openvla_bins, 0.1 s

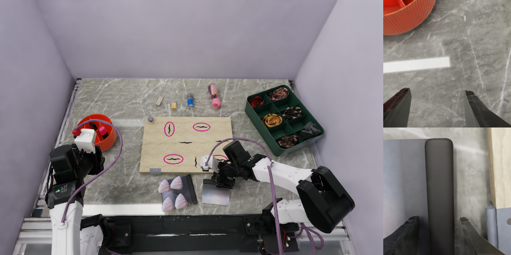R 105 217 988, -62 39 69, 9 -83 55, 33. L -337 106 866, 5 -42 91, 100 8 -2, 42. Camera 972, 3 -53 -85

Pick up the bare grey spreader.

128 128 128 128 128 128 61 128 128 128 128 128 128 129
